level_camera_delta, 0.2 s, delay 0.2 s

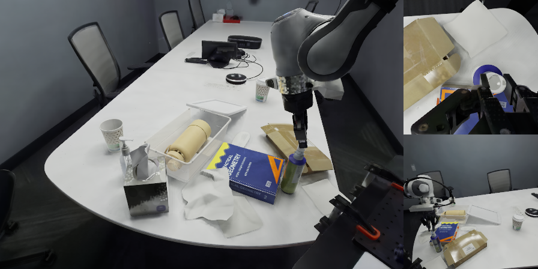R 304 404 548, 33 94 -11, -35 1 -94, 24. Camera 606, 1 57 82, 100 -2 0

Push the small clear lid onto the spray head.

R495520502500500501476
